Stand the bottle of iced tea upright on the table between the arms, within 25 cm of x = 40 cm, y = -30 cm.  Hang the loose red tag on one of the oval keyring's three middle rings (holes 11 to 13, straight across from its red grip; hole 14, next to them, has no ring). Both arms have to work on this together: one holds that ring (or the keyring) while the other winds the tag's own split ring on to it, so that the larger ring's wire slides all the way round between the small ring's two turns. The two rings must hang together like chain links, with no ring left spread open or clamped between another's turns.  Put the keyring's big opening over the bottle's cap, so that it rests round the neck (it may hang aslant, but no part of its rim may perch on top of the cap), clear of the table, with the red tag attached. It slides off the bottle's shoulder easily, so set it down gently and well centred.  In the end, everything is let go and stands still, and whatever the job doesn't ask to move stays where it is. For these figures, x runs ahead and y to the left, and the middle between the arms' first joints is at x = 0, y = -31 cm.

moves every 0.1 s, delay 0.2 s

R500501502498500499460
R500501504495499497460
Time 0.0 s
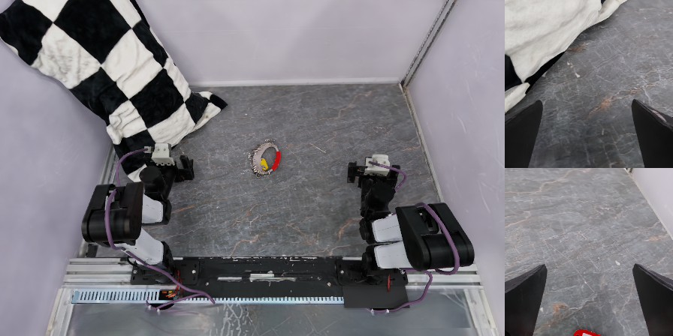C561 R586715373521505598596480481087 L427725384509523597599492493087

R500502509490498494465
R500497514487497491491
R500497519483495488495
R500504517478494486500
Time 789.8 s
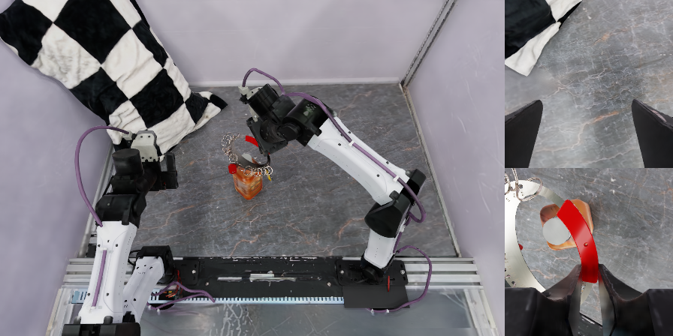C561 R499676363466582545583504555017 L425692354500559581600500500087

R499499503
R500499502
hold
R501499501
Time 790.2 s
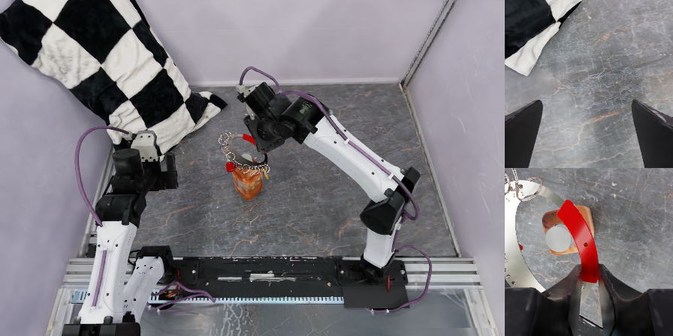C561 R497676364466582545583504555017 L425692354500559581600500500087

R501499501
R501499501
R501498501
hold
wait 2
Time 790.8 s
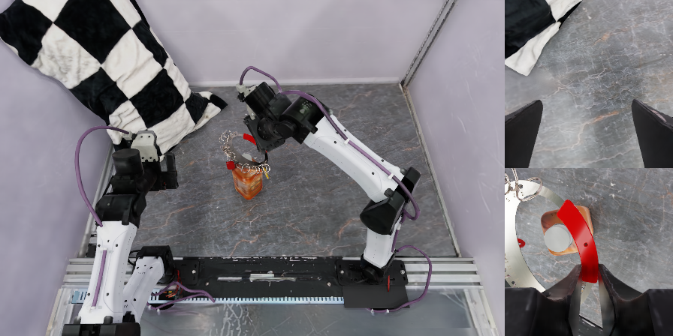C561 R498676365466582546584503555017 L425692354500559581600500500087

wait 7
R500503500
R499506500
R499512500499500499490
R498518501498500498490
R497522501
R496523502498500498490
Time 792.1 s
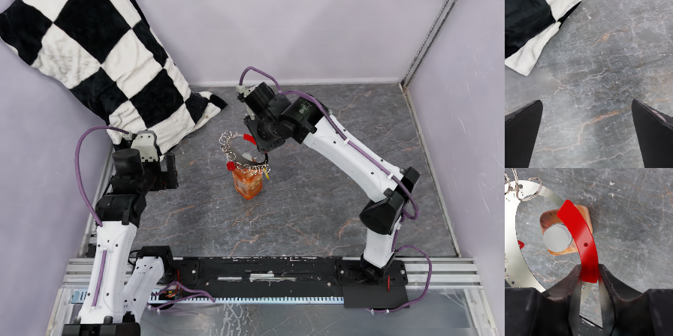C561 R498677364468583545584503555017 L425693354500559581600500500087

R496524503
R496520503499500499490
R496519503
R496516503499500499490
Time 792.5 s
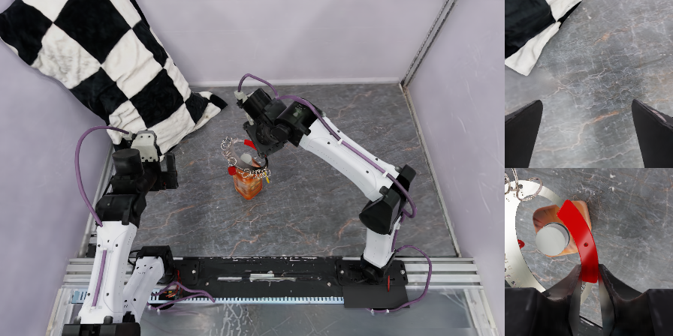C561 R498683364470585543584502555017 L425693354500559581600500500087

R497516503
R497516502
R498517502499500499490
R499516501
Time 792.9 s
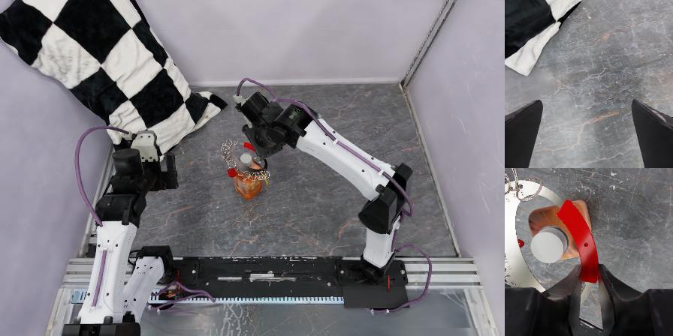C561 R497687365471586542584501555017 L425693354500559581600500500087

R498512502
R499513501499500499490
R499513501
R499512501
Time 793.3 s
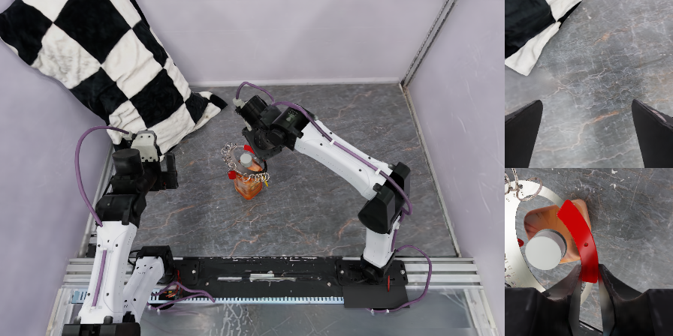C561 R497690365472587542584501555017 L425693354500559581600500500087

R499513501
R499512501
R499511501
R499510501
